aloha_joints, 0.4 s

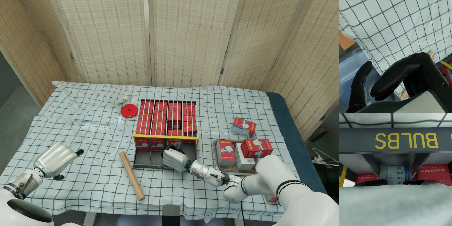R joints 50 -118 0 -42 -105 61 -73, 425 -15 45, 77 -2 -64, 4 100 1, 26, tips -10 97 116, -26 122 137, -30 84 91, -39 83 66, -55 82 58. L joints -28 -60 30 -103 89 93 38, 281 357 168, 21 -7 -98, 84 -49 22, 85, tips 2 74 138, 15 148 148, 20 81 84, 34 84 73, 49 86 63. Camera -44 12 827, 66 -1 -75, 1 -100 2
[-0.480, -1.041, 0.531, -1.796, 1.559, 1.618, 0.662, 0.89, 0.002, 0.074, 0.138, 0.015, 0.148, 0.148, 0.020, 0.081, 0.084, 0.034, 0.084, 0.073, 0.049, 0.086, 0.063, 0.881, -2.062, 0.002, -0.730, -1.834, 1.062, -1.265, 0.27, -0.010, 0.097, 0.116, -0.026, 0.122, 0.137, -0.030, 0.084, 0.091, -0.039, 0.083, 0.066, -0.055, 0.082, 0.058]

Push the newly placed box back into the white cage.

[-0.480, -1.041, 0.531, -1.796, 1.559, 1.618, 0.662, 0.94, 0.002, 0.074, 0.138, 0.015, 0.148, 0.148, 0.020, 0.081, 0.084, 0.034, 0.084, 0.073, 0.049, 0.086, 0.063, 0.894, -2.076, 0.000, -0.685, -1.840, 1.069, -1.232, 0.25, -0.010, 0.097, 0.117, -0.026, 0.123, 0.137, -0.030, 0.084, 0.091, -0.039, 0.083, 0.066, -0.055, 0.082, 0.058]
